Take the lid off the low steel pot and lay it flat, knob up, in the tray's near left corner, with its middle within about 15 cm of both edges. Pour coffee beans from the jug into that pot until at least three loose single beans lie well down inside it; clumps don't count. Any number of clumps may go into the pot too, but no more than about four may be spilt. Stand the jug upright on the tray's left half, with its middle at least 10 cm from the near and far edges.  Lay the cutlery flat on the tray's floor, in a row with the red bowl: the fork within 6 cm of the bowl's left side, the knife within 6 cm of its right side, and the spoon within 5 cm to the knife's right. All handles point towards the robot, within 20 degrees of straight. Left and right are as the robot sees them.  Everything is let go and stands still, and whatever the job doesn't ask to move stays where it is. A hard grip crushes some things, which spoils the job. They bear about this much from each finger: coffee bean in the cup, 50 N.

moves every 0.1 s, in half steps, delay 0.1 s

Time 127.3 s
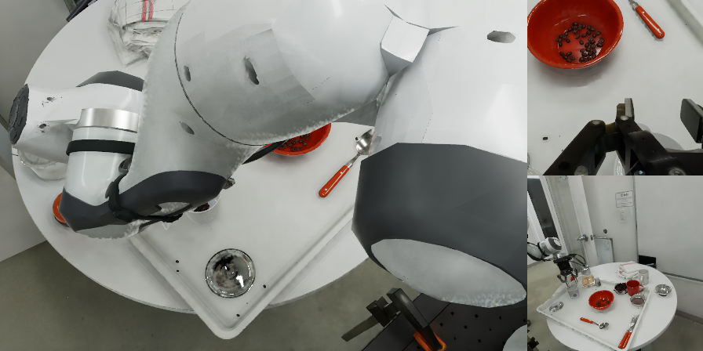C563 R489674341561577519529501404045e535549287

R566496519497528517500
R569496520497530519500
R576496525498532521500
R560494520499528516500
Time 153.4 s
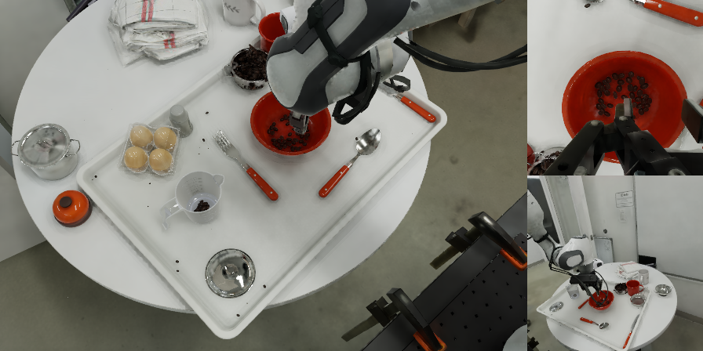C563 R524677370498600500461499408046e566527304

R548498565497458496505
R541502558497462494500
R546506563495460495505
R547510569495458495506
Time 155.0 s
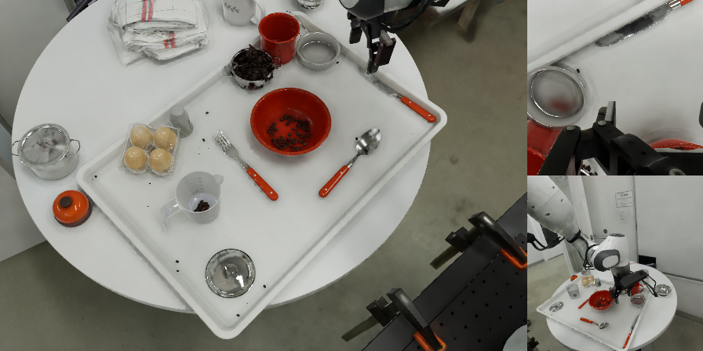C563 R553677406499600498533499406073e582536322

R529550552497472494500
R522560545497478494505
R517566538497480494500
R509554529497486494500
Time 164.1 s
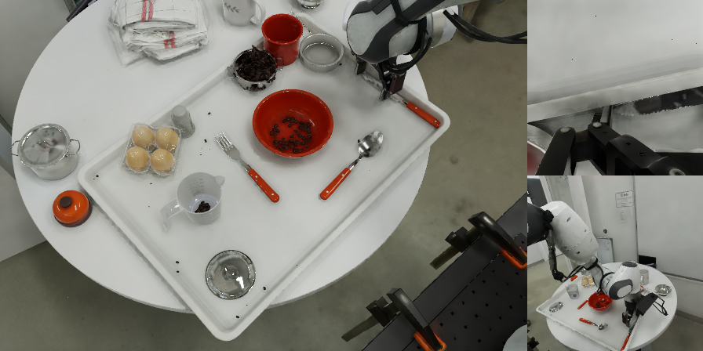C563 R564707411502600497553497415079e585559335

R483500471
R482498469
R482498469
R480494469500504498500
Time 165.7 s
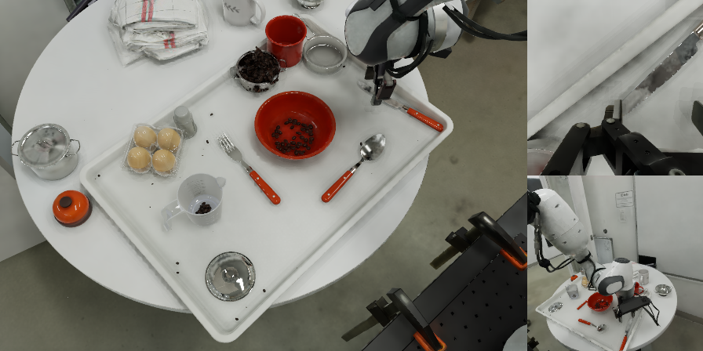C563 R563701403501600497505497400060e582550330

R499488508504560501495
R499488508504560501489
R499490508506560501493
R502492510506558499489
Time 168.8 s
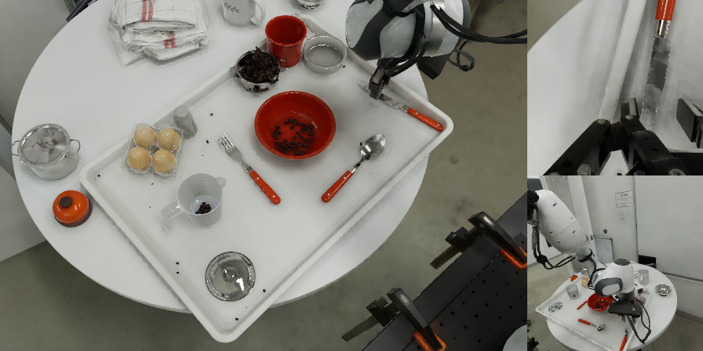C563 R566700405500600501447500415038e577550329

R529448527498530500500
R532460533496534501500
R529484527496530501500
R522506521496526501500
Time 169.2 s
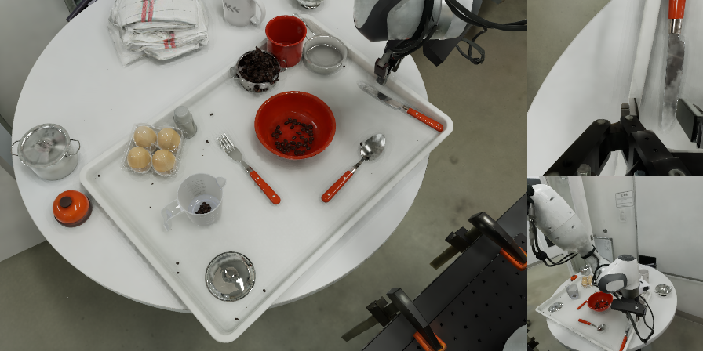C563 R570695410500600502438501422038e578548328

R515524514496518501500
R510536508496514499500
R505538505496508499500
R503534504498506498500
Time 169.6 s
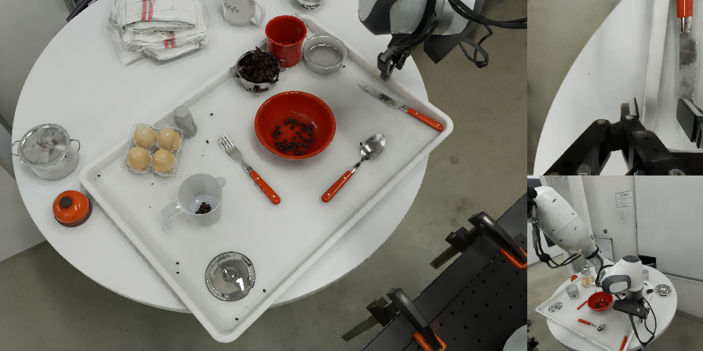C563 R573696413500600501429501429038e578550330

R502528502
R502522502
R501516504
R501512504
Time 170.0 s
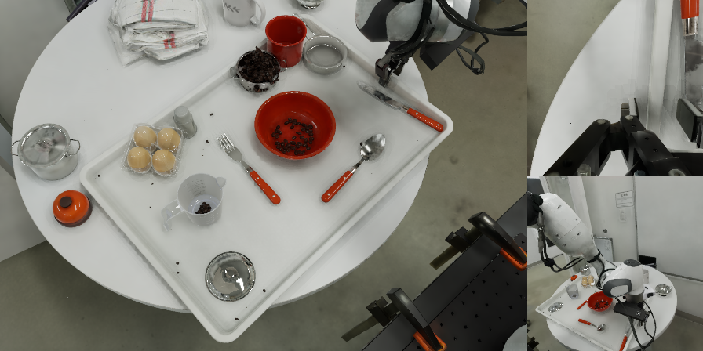C563 R573701413501600500428500430038e578554331

R501508504
R501504504
R501502504500500502462
R501502504500500502462
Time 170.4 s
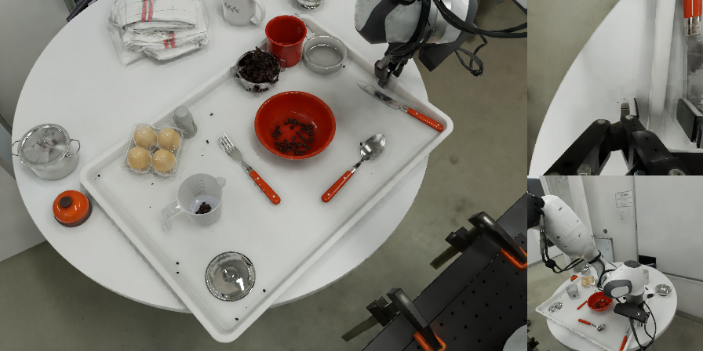C563 R573702413501600500428500430038e578555331

R500502502500500502465
R498502500500500502474
R498502500500500500484
R498502500500500500490
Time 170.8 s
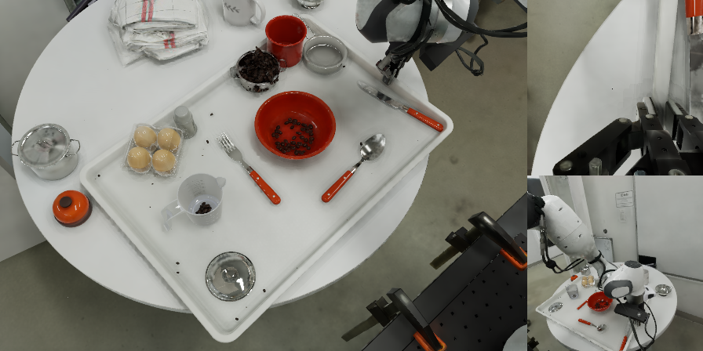C563 R574702413500600500428500431010e578555332

R498502500500500500490
R498502500500500500490
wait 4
R496502501
R496502503
R493502505
R491502508500498500490
R488502512
R484502515
R483502517500496500490
R481502520
R481502520
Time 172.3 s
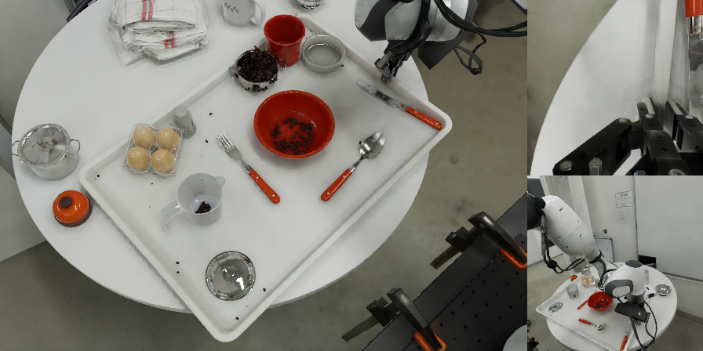C563 R573702414500600500428500431011e578555332

R483502517500494500490
R484502515
R486502515
R488502512
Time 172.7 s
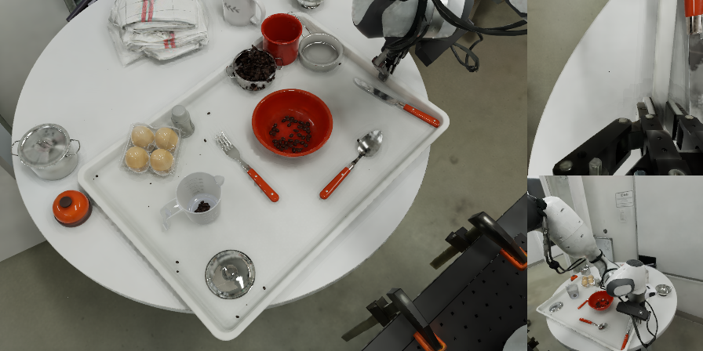C563 R572702416500600500428499430011e578556332

R500500500500500500490
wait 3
R500500500500500500514
R500500500500500500509
R500500500500500500509
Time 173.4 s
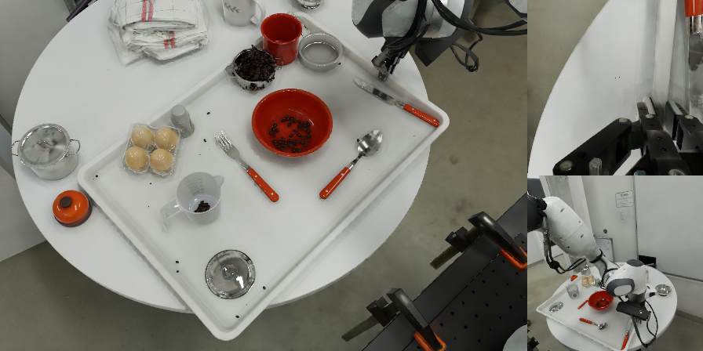C563 R571702416499600500428499430015e578557332

hold
R504496499
R504496499
R504496499
R504496499
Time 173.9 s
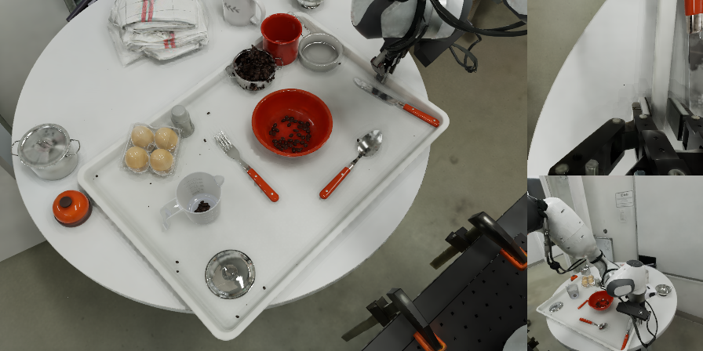C563 R571702416499600500428499430019e578557332

R502496500
R502496498
R500482498
R499466496
R493442485500494500505
R489420473500490498505
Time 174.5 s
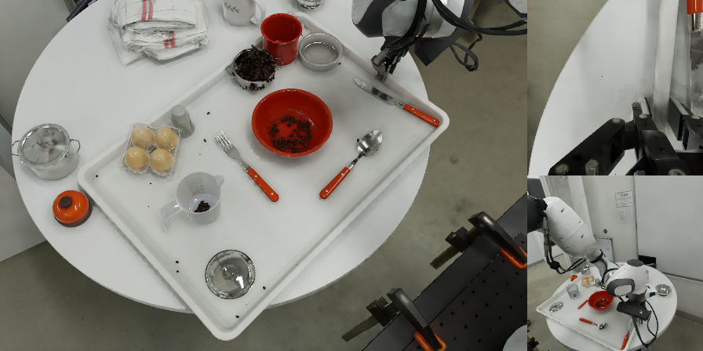C563 R571701417499600500428500430020e578556332

R481426449498482498512
R475440429497474496508
R478472423495474495511
R483498428497474494500
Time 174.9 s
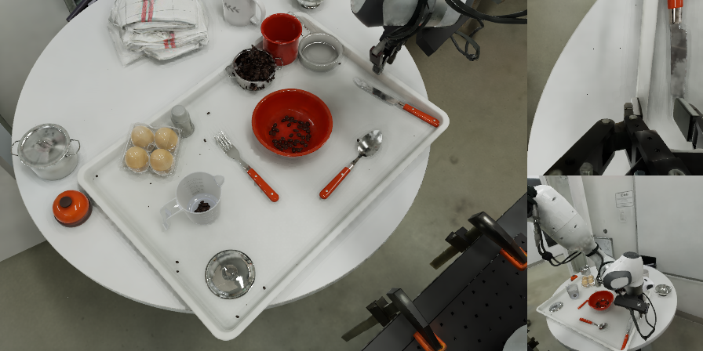C563 R567693414498600501432500427033e577550329

R493506446497480496500
R499516460499484496500
R503516471499488496500
R504512479499490496500
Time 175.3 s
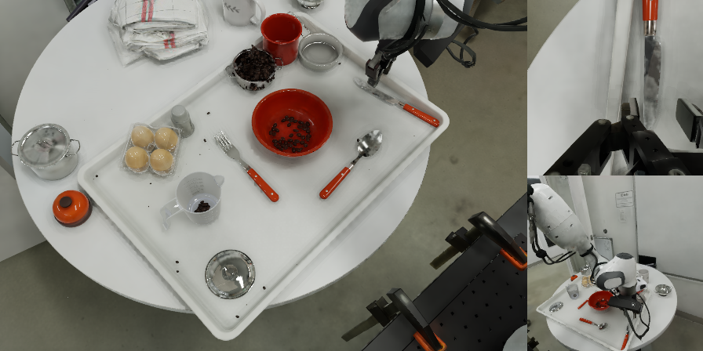C563 R565695408499600500437499422037e576547327

R503516485500490498500
R504518489500490498500
R505520491500490498500
R505524491500492498500
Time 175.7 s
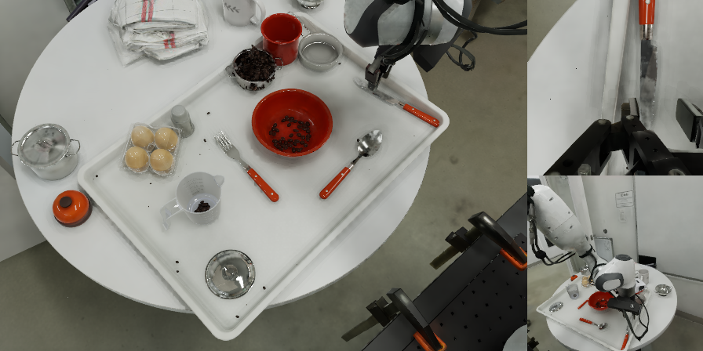C563 R565696407499600500438499422037e576548327

R505524493500492498500
R505520495500492498500
R504518497500492498500
R504514499502494498500
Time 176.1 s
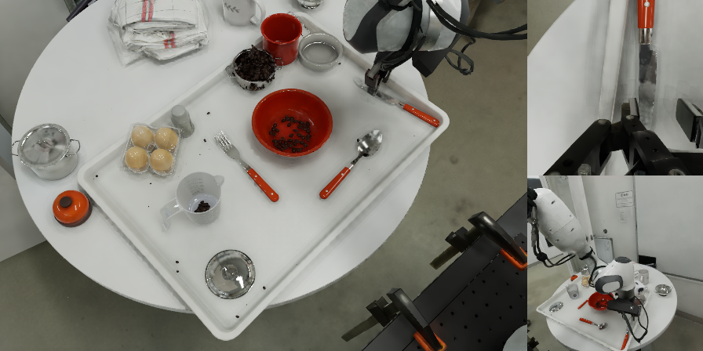C563 R565699406499600500438499421037e576549328

R502510502502494498500
R502508502500494498500
R502508500500494498500
R502506500500494498500
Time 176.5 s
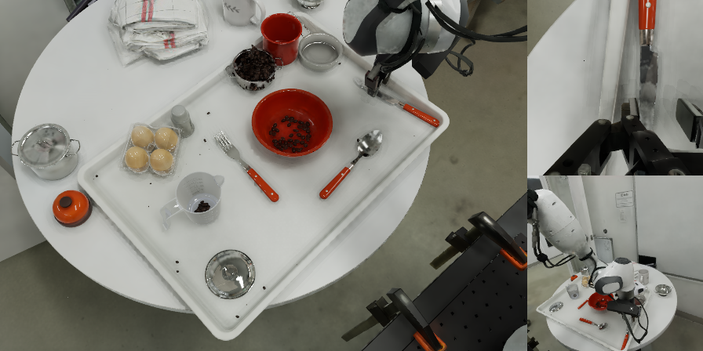C563 R565699406500600500438500421037e576549328

R502506500500494498500
R502506500500494500500
R500506502
hold
hold
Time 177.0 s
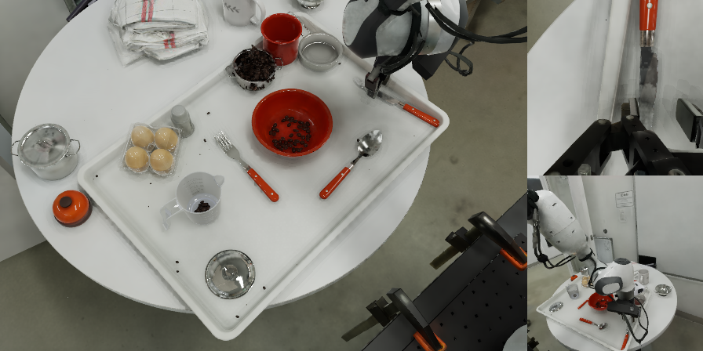C563 R565700405500600500440500420037e576550328

hold
hold
hold
hold
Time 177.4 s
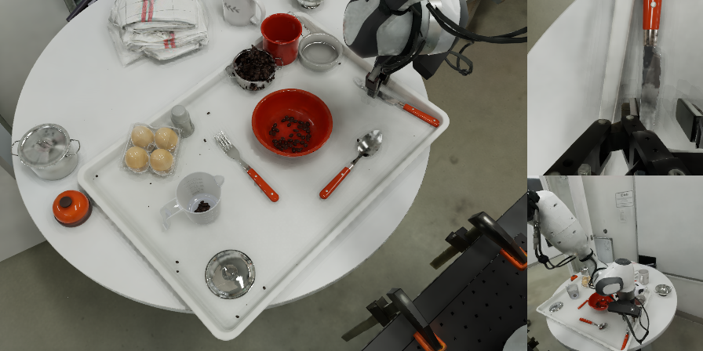C563 R566700406500600500441500420037e576550329

hold
R500504500
R500510502
R500516502
R500520502
R500518502
R500514502
R500510502
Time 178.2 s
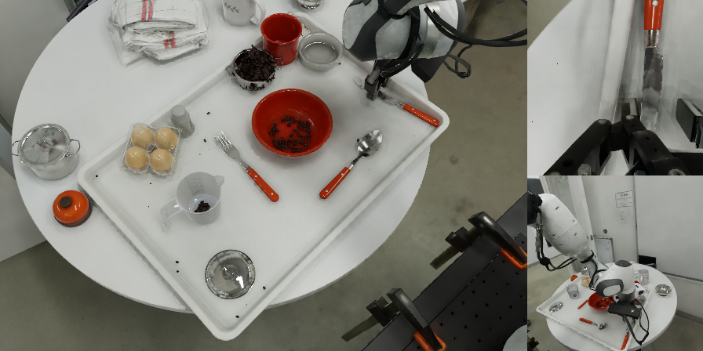C563 R566703406500600500441500420037e576552330

R498508502
R498508502
R498508502
R500510502
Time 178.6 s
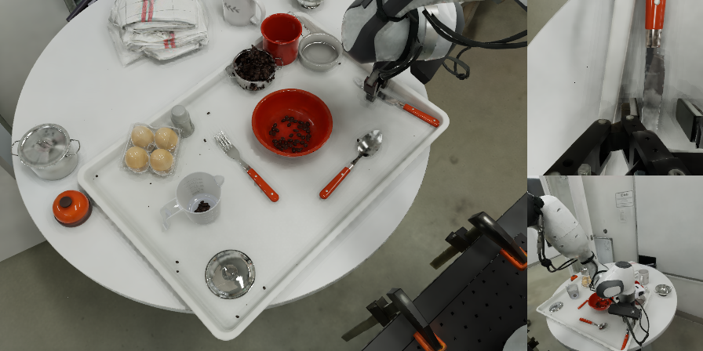C563 R565704406500600500441500420037e576553330

R500510502
R500510502
R500510502
R500510502
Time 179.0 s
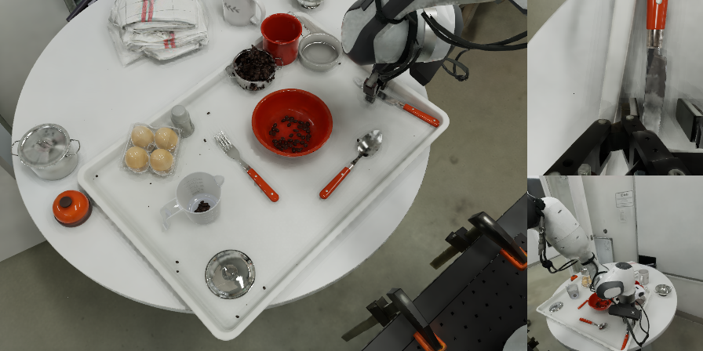C563 R566705406500600500441500420037e576554330

R500510502
R500512500
R500516500
R500518500
R500520500
R500522500
R500524500
R500500500
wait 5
R500500500500500500463
R500500500500500500463
R500500498500500500466
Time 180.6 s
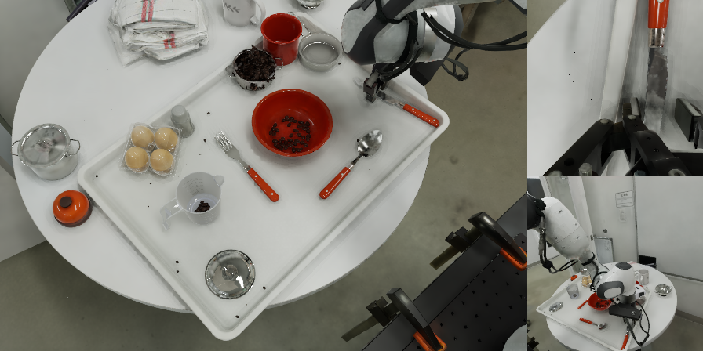C563 R566705406500600500441500420035e576554331

R499502494498500500475
R501502494498500500484
R501502494498500500484
R501502494498500500484
R501502494
R501502494
R501502494
R501502494
R501494494
R501486496
R501464494
R501442494
R501414496
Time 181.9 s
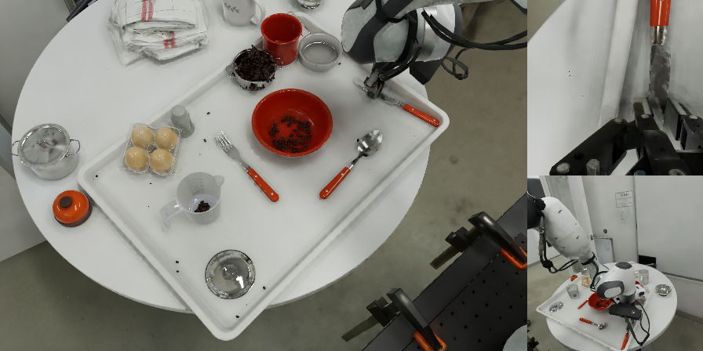C563 R565705406499600500441500419016e576553330

R502390498
R503386495
R505392491
R504420489
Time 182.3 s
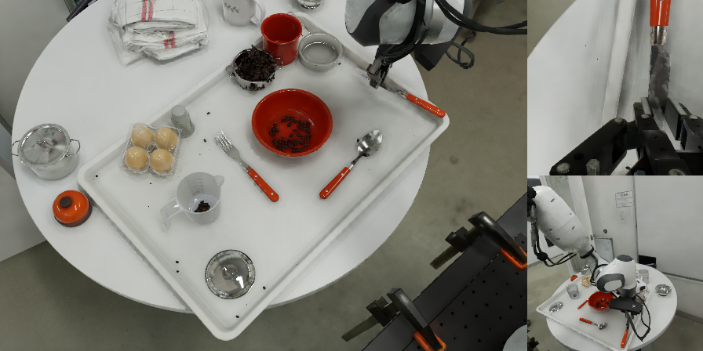C563 R565695408498600500440498420016e577548328

R504446487
R504466487
R506476491
R505476493
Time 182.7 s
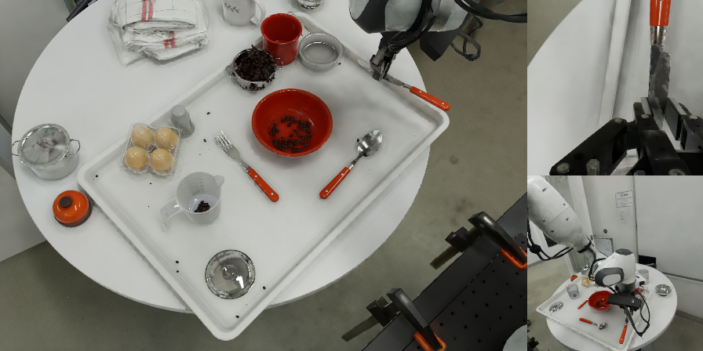C563 R565689407497600499440498420016e578543325

R504476497
R502478498
R500486498
R500494498
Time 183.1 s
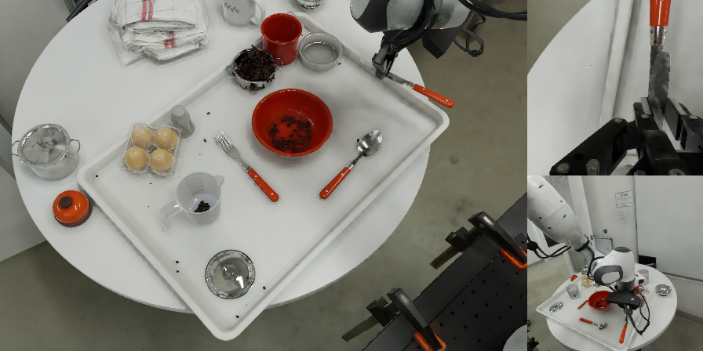C563 R565687406499600500442499419016e578541324

hold
R500506500
R500506502
R499506504
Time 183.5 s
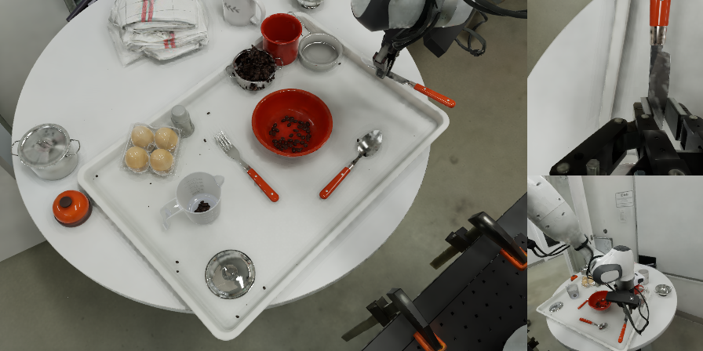C563 R566686406499600500441499419016e578540323

R499504504
R499504504
R499504504
R499504504
R499504504
R499504504
R499504504
R499504504
R499504504
R499504506
R499502506
R499502504
hold
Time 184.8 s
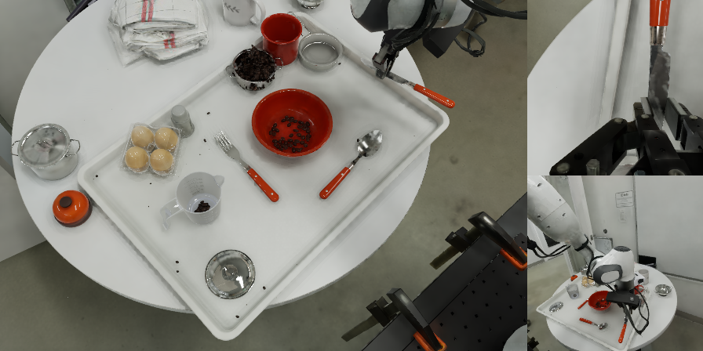C563 R566687406499600500441499419016e578541324

hold
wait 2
R484498501498504500490
R467498500496506503490
R439498501493512505490
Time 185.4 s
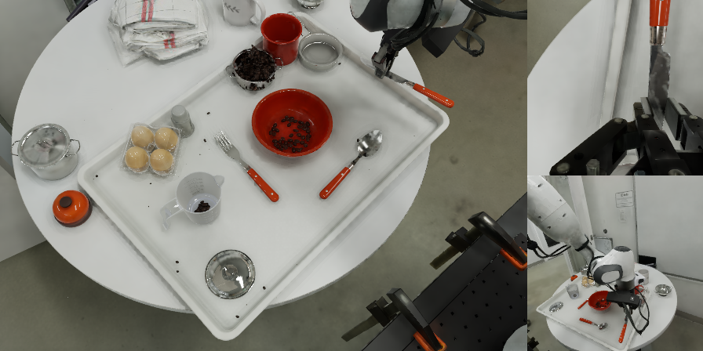C563 R565687406499600500440499420016e577541324

R416500498491516508490
R409500500489518508490
R402504499488520510490
R399506501488522512490
